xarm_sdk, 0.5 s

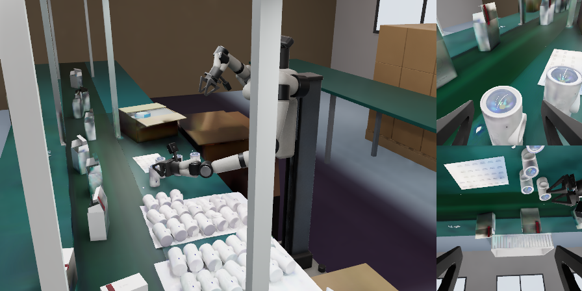R 281 -248 385, 58 2 -81, 0 100 3, 89. L 556 -63 107, 56 -82 -12, -83 -56 -7, 66. Camera 905 1708 853, -32 -88 -34, -94 34 0
right.set_servo_cartesian([281.5, -248.3, 385.4, 178.0, 35.4, 178.6])
right.set_gripper_position(842)
left.set_servo_cartesian([556.1, -63.5, 106.9, -150.5, -81.8, -85.1])
left.set_gripper_position(620)

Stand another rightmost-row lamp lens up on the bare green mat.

left.set_servo_cartesian([526.6, 12.4, 101.5, -150.8, -44.2, -88.8])
left.set_gripper_position(592)
